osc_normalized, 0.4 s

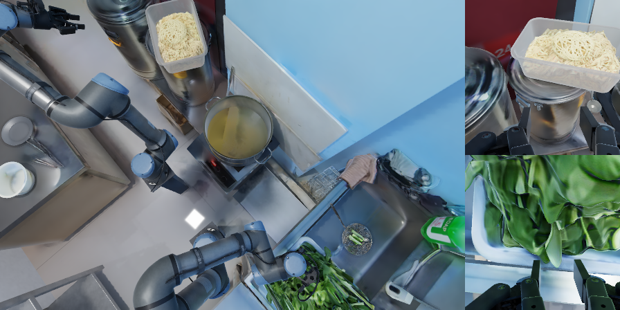R 273 -554 321, 9 -23 -97, -99 -15 -6, 34. L 199 826 656, 81 -11 -58, -14 -99 0, 50. Camera 182 -223 1510, 16 19 -97, 77 -64 0

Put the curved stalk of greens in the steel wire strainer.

[0.026, -0.045, -0.181, 0.000, 0.000, 0.000, 0.22, 0.000, 0.000, 0.000, 0.000, 0.000, 0.000, -0.14]
